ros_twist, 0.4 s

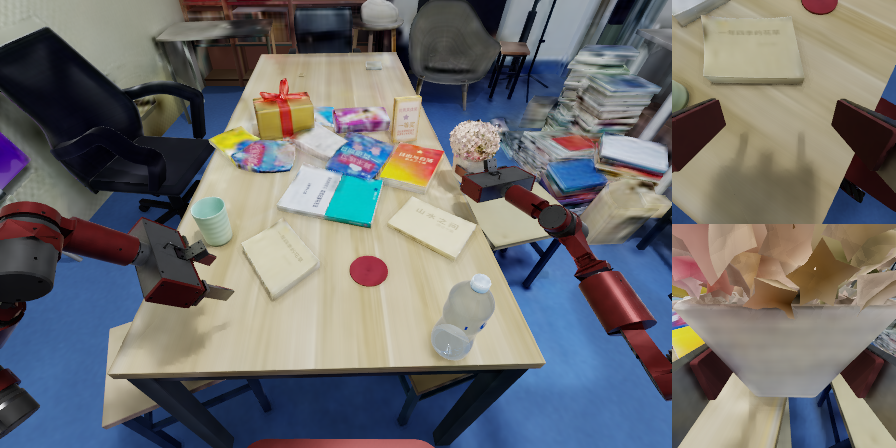R 861 -374 84, 94 28 -20, 29 -96 0, 70. L 466 240 111, 32 -48 -82, -83 -56 0, 91. Base. Head 0 45. Camera 97 0 613, 71 1 -70, 1 -100 -1

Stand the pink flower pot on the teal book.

right_twist: {linear: {x: -0.032, y: 0.069, z: 0.046}, angular: {x: -0.01, y: 0.00, z: 0.32}}
right_gripper: {position: 0.029}
left_twist: {linear: {x: 0.000, y: 0.000, z: 0.000}, angular: {x: 0.00, y: 0.00, z: 0.00}}
left_gripper: {position: 0.091}
cmd_vel: {linear: {x: 0.000, y: 0.000}, angular: {z: 0.000}}
head: {pan: 0.00, tilt: 0.00}
